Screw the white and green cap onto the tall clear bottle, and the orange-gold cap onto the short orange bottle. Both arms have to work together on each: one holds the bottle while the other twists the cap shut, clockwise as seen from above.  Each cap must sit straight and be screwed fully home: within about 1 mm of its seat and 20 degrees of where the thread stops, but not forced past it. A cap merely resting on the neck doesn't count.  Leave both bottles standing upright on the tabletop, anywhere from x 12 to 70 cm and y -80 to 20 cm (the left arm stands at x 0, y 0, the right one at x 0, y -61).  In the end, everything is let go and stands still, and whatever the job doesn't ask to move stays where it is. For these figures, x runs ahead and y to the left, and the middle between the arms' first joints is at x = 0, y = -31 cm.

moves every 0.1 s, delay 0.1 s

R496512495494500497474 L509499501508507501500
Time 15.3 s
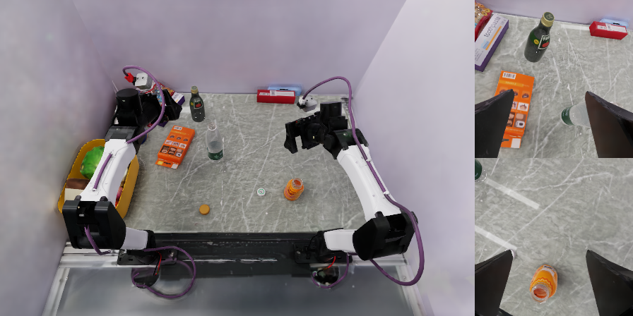C558 R553684384461567564588506548086 L444671408528534590593466484087

R493524489488499495474 L518498503516514502500
R484540483481497491481 L526513499520520503500
R475550478476494488500 L531517496524524504500
R470553475475492486500 L533520492527525504500
R471551473475492484500 L535518489529526505500
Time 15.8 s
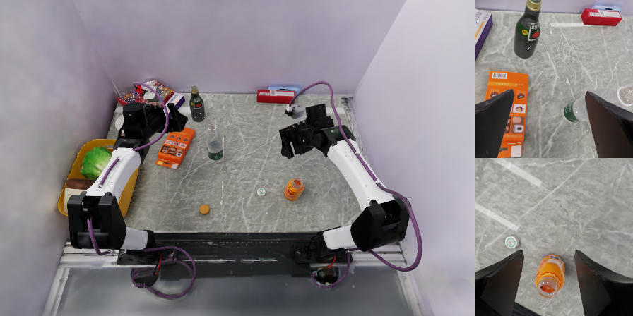C558 R547696379464580548585508552060 L449684406540528587590469468087

R474545474478493482500 L536517487531526505500
R475541474480492481500 L536518484531526506500
R475538474482492480500 L535520478530525505500
R475539473483491479500 L533520473529524505500
R477536474486491480500 L530518471526522504500
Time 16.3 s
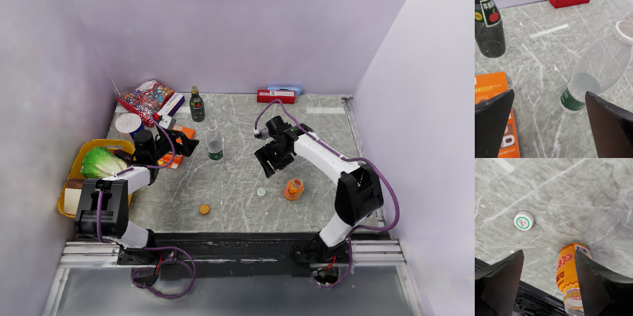C558 R536718368480597515578506562060 L460703398562514577578482441087

R479533476488491481500 L526517470523520504500
R486523481492493485500 L520508476519516503500
R489515487494495488500 L516503481516512502500
R495504494498498492500 L511494490513508501500
R498497499499500495500 L509490495511506501500
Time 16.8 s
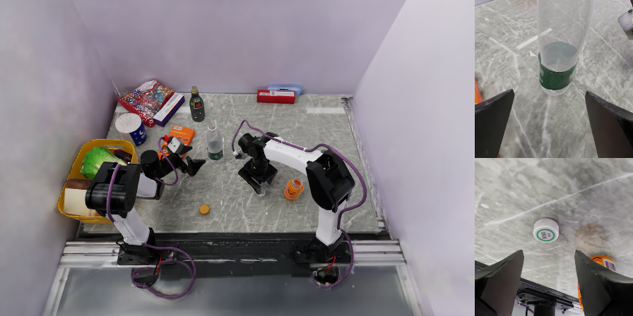C558 R528732359498600499570502571060 L466715388575507566567493426087

R500494501501501497500 L506490498508504501500
R500493501 L505491498506503501500
R500494501 L505494498504503500500
R499494500 L505494498504503500500
R499494500 L504495498503502500500
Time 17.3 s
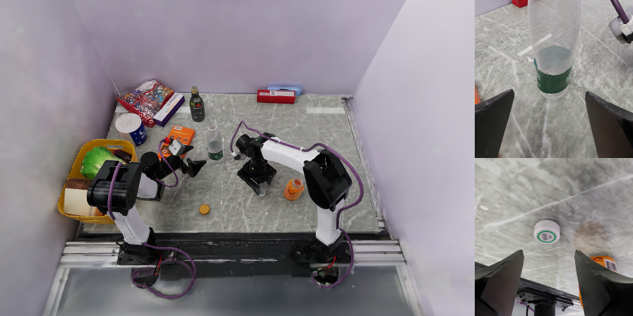C558 R528732359500600499570501571060 L467714388576503565565497424087

R499496499 L502497499
hold
hold
hold
hold
